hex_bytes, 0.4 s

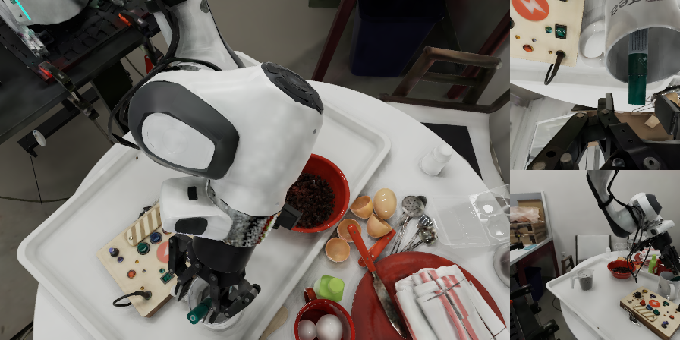R -88 520 55, -35 81 -47, 81 2 -58, 43. Camera 659, -1 89 46, 100 1 0

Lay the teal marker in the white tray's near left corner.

7FB7FE87980A7FE800797
